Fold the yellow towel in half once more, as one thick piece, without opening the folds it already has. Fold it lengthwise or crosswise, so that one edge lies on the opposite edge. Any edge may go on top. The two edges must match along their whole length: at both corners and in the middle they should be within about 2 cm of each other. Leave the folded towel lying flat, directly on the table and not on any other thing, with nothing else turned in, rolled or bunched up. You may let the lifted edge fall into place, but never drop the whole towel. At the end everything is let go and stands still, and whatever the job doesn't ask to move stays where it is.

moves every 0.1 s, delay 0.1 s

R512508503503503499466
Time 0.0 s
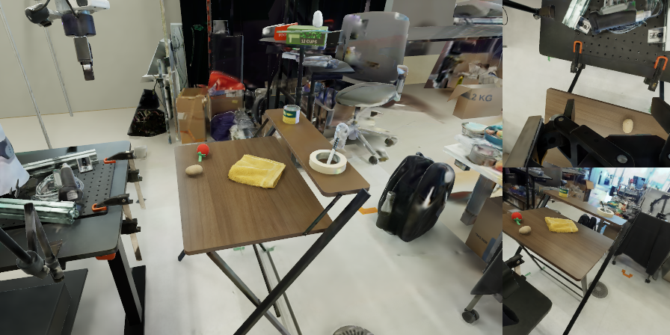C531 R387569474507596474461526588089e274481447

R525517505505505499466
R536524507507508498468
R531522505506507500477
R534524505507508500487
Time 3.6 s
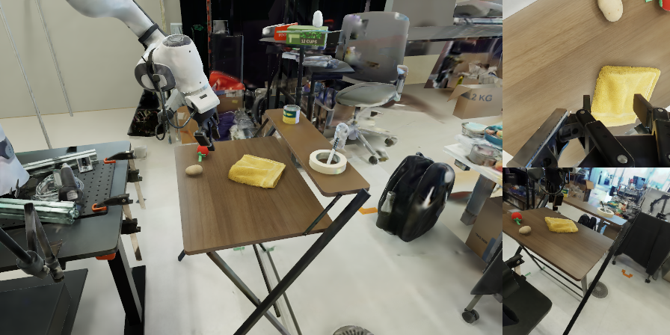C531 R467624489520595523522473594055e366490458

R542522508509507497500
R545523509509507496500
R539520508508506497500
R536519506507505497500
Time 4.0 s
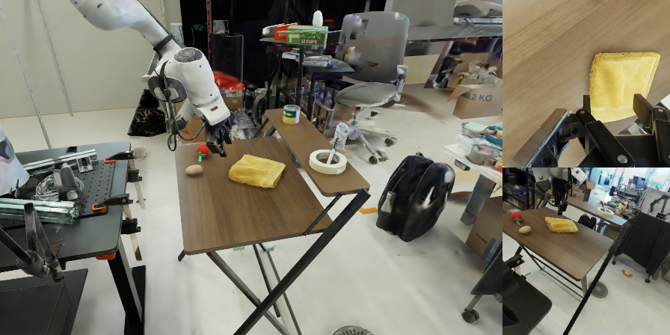C531 R478631491523593529528465589055e375498457

R532515506506505497500
R530512505506504497500
R526510505506504497500
R523508504505504497500
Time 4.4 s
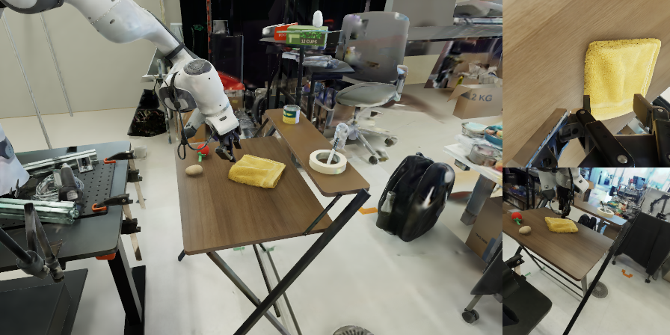C531 R485636493526591532532461586055e381506455

R520507503504503497500
R518505503504502497500
R516504503504502498500
R516504502504502498500
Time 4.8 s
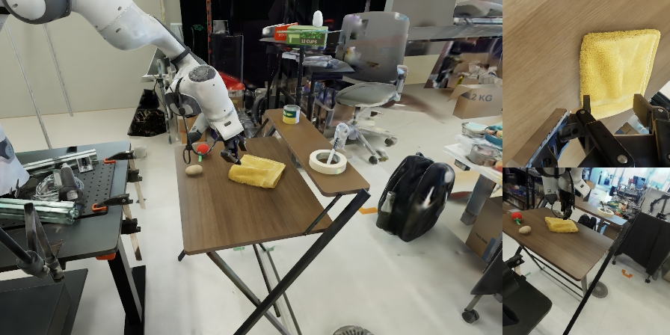C531 R489639494527590534534458584055e384510455

R515504501503502498500
R513503501503502498500
R510501501502501498500
R507499501502501498500
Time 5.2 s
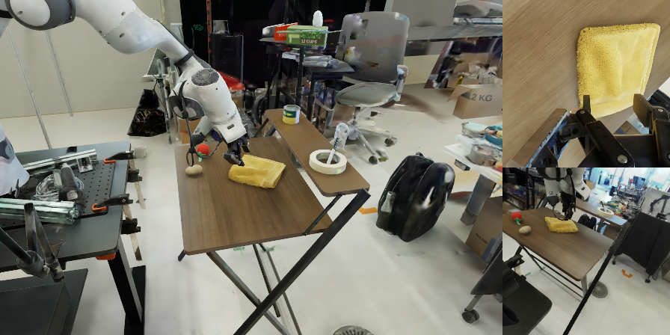C531 R491640494528589535535457583055e385512455

R506498501
R505498501
R505498500
R504499500
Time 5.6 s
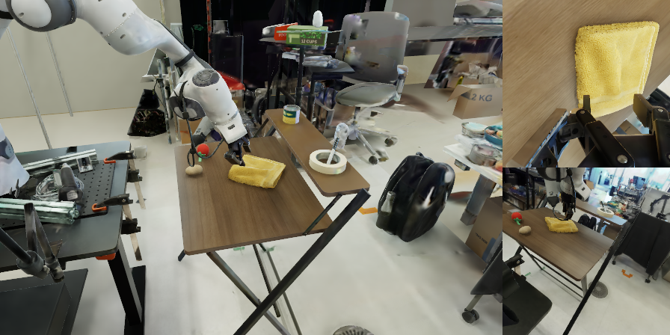C531 R492640494529589535535456583055e385513454

R503500499
hold
hold
hold
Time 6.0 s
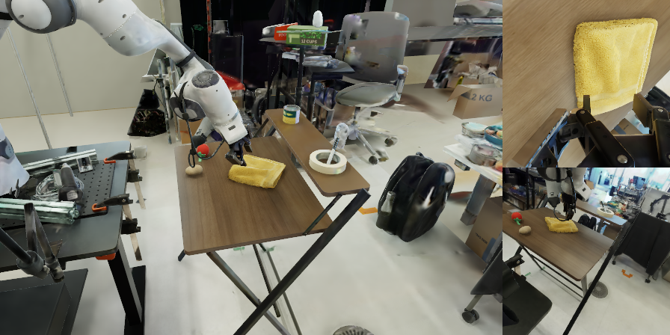C531 R493640494530588536535455582055e386513454

hold
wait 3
R501508500505498501500
R503517499510496501500
R505525498514495502500
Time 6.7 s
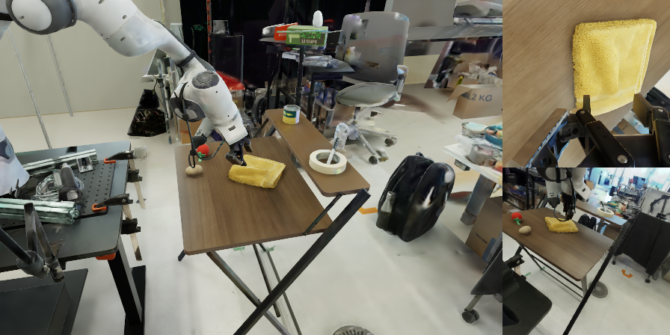C531 R493640494530588537534454582055e386513453

R507531495516494502500
R508532497517494503500
R509531500518493503500
R509528507514495502500
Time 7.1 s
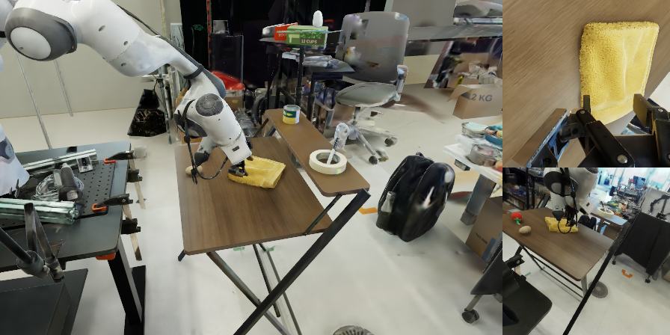C531 R494648493528583549531444577055e389522443

R508525512509496501500
R505517514505497501500
R503512516503498502500
R502509514502498502500
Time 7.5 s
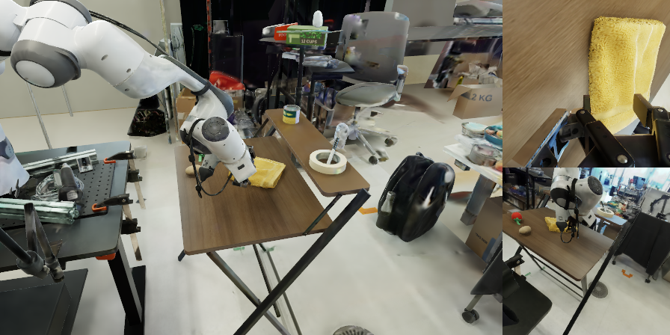C531 R496656492526577558529436572055e392534437

R501509512501498502500
R499510510501497502500
R498510509500497502500
R498510507500497502500
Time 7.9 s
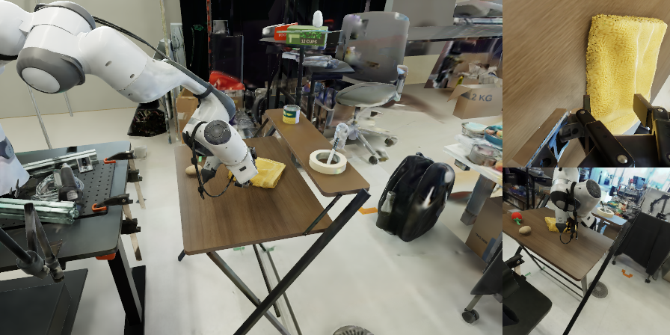C531 R498658495526576559529435571055e393537438

R497510506500498502500
R497510505500498502500
R496510504500497502500
R497510504500497502500
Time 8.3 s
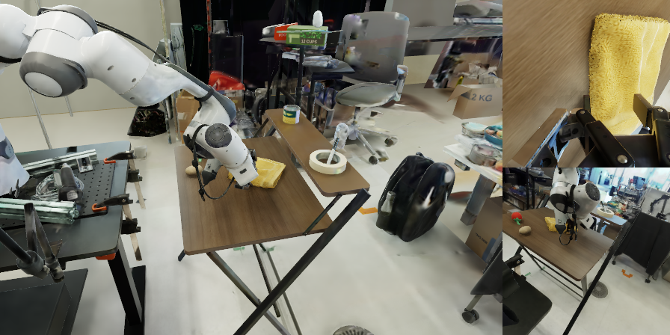C531 R498661496526576559529435570055e393539438

R496508504499497502500
R495508504499497502500
R494509504499497502500
R494509504499497502500
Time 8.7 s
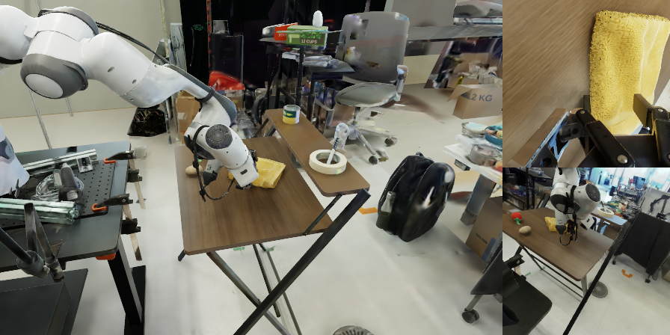C531 R499661496527576560529435570055e393540438

R494509504499497502500
R494509504499497502500
R494509504499497502500
R494509503499498502500
R494509502499498502500
R494509502
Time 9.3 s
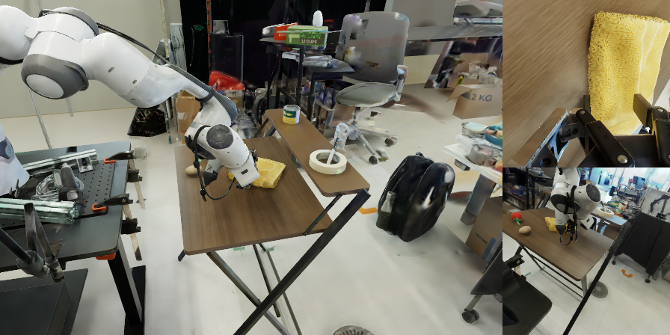C531 R499661496526576560528434570055e393540439

R494508502
R494508501
R494508501
R494501501
R494494501
R494494501499499502460
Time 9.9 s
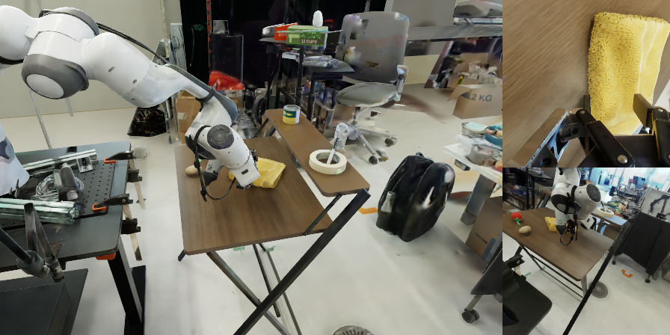C531 R499661496526576560528434570055e393540439

R494494501499499502460
R495494500499499502460
R496494499499499502460
R496494498499500502465
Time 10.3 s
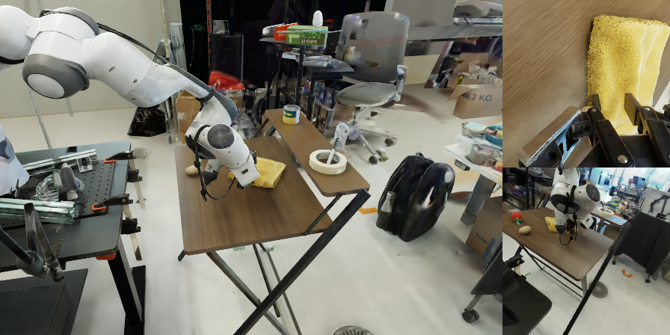C531 R498661497525576561528435570030e393540439

R497493497499500501474
R497493498499500501483
R497494498499500501491
R496496499499500501491
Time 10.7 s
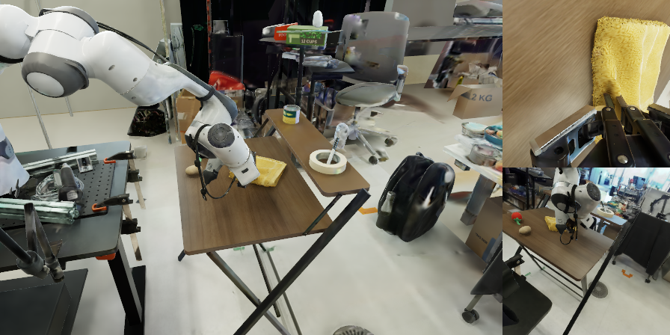C531 R498660497525576561528435570009e393540439

R496499499499500501491
R497501499
R499501500
hold
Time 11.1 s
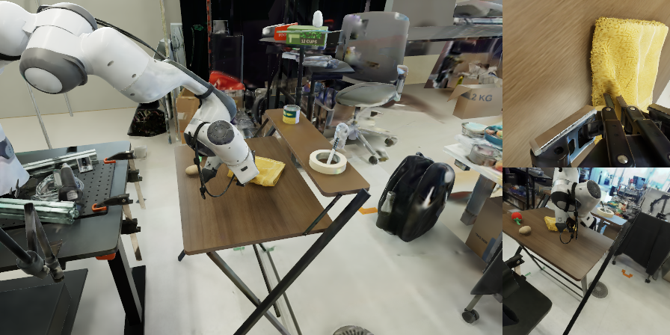C531 R497659497524577560529436571009e393538439

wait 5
R493493491
R484486481502500499491
R482484479
R481471480503500498491
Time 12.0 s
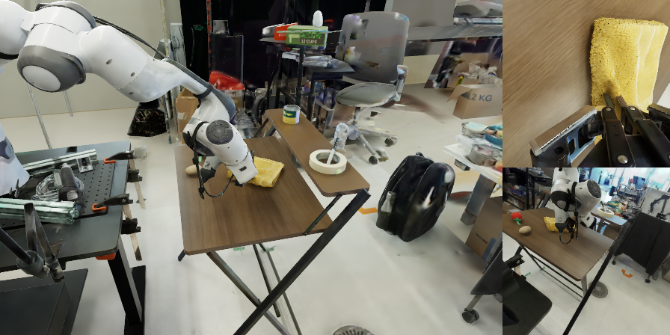C531 R495659495523577560529436571009e392536438

R481459485504500497491
R487449500503500497491
R492444511503500497491
R495458513
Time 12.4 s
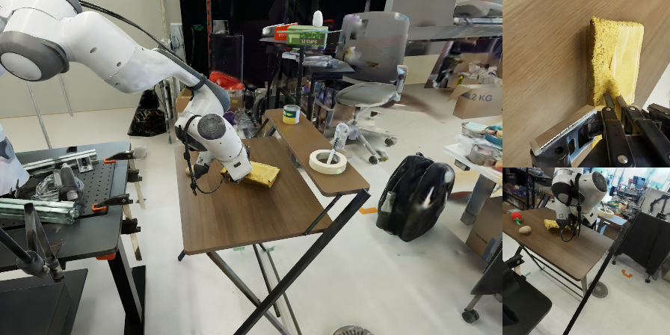C531 R492649490524576561529435570009e389528433

R495473511
R495488505
R496496502
R498498501
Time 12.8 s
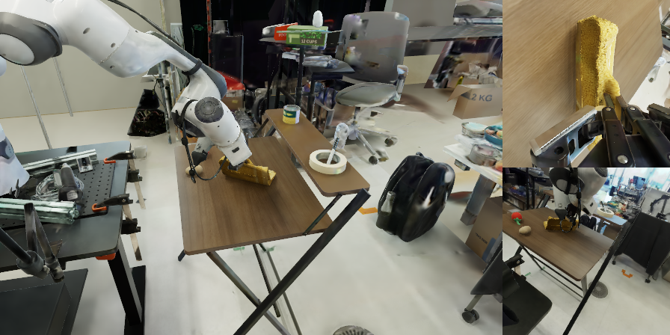C531 R492641493524576561527435571009e387521433

R500497501
R501496500
R502496500
R501496500
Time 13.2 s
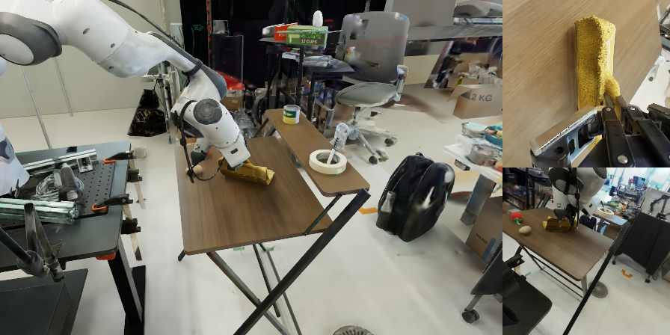C531 R491641493524575562529434569009e387521433

R501498500
hold
hold
hold
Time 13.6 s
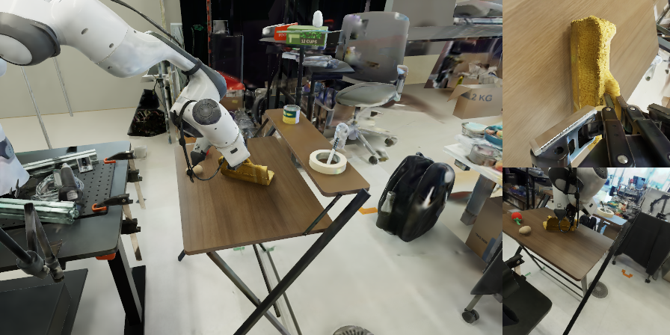C531 R491640493525574563528433569009e386521432

hold
hold
hold
R505496510493500503491
R509492521485500506491
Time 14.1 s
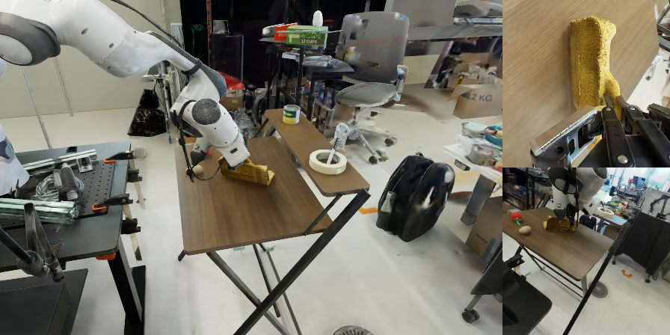C531 R491640493525574562528433569009e387520434

R513492532479500509491
R517492542475499510491
R519496547474499510491
R520504544474500511491
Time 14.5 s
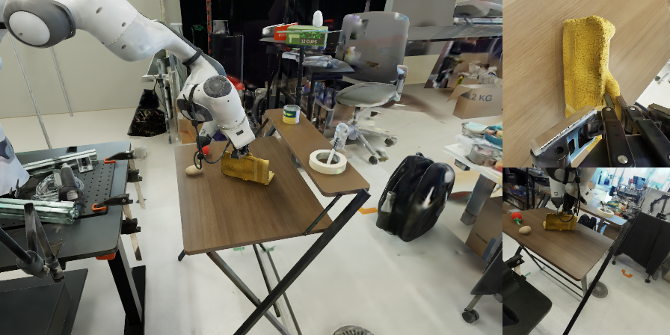C531 R494638502520585548532448579009e387517449

R516509527481500508491
R518516522483501507491
R518522517485501507491
R518524516486501507491
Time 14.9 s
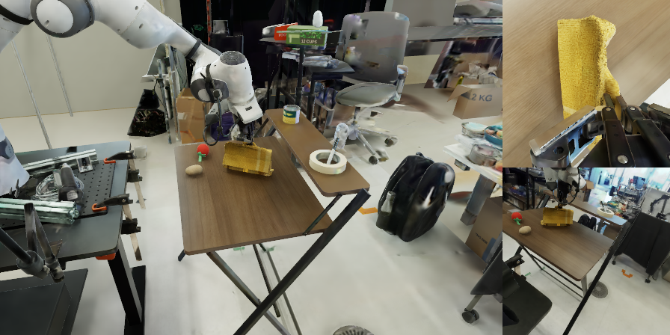C531 R497637514513594533534465587009e388520467

R516521513489500505491
R514520514491500503491
R513518512492500503491
R511517511492500503491
